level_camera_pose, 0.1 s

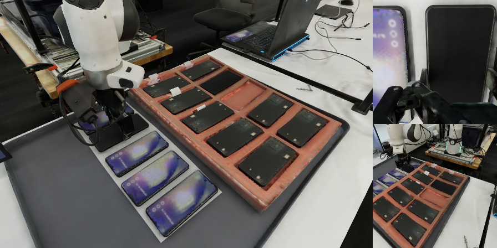R -186 446 435, -1 100 -1, -66 0 75, 75. Camera 466, 1 69 72, 100 -2 0
R454612359499600499434500575075

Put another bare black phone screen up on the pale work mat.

R454614358500600499434500575044
